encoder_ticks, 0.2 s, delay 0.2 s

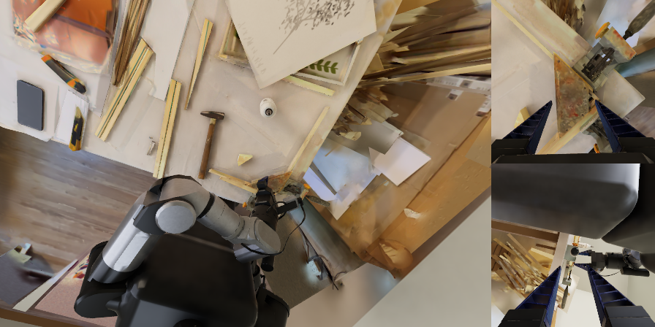R joints 67 -27 14 -77 -161 88 -6, -62 -186 48, 83 54 -17, 4 26 97, 51. L joints -96 8 -81 -101 65 78 18, 220 -164 51, 21 -21 -96, -73 -68 -1, 88. Camera 571 96 769, -38 -17 -91, 39 -92 1
2812,1745,2209,1175,211,3044,1975,51,954,2139,1124,897,2792,2934,2251,88

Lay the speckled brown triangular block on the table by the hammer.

2812,1745,2209,1175,211,3044,1975,50,954,2140,1122,899,2793,2928,2258,50
